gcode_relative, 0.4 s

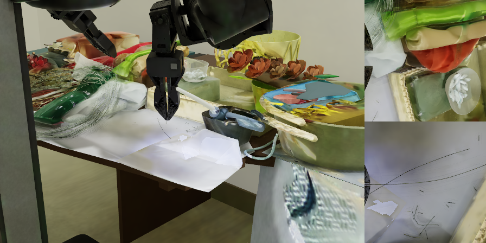R 241 -21 64, 12 8 -99, 58 -81 0, 1. L 280 236 170, 63 -11 -77, -17 -99 0, 17. Camera -598 -873 500, 68 65 -35, 69 -72 0

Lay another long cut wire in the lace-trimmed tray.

T1 G91 G1 X19.2 Y9.6 Z22.5 A2.2 B-2.7 C-5.7 S0.0
T2 G91 G1 X0.0 Y0.0 Z0.0 A0.0 B0.0 C0.0 S17.0
